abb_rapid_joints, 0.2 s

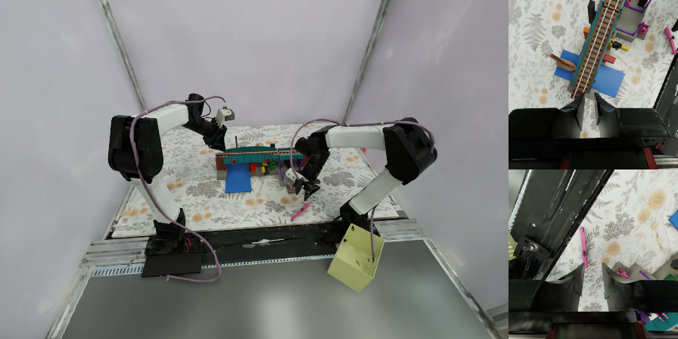R joints 31 77 47 -64 -31 -97, 132 -152 75, -31 42 -85, 79 61 1, 35. L joints -14 88 72 -41 37 45, 334 141 174, 28 -68 -68, -93 -36 -3, 22. Camera -381 67 707, 73 -6 -69, -8 -100 0
T_ROB_R: MoveAbsJ [31.3,77.0,47.0,-63.8,-31.2,-97.4], vmax, fine, tool0;
T_ROB_R: g_MoveTo 34.9;
T_ROB_L: MoveAbsJ [-13.9,87.9,71.5,-41.0,36.7,44.8], vmax, fine, tool0;
T_ROB_L: g_MoveTo 21.5;

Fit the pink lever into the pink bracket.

T_ROB_R: MoveAbsJ [32.6,75.0,43.0,-63.9,-29.6,-99.6], vmax, fine, tool0;
T_ROB_R: g_MoveTo 35.3;
T_ROB_L: g_MoveTo 22.5;
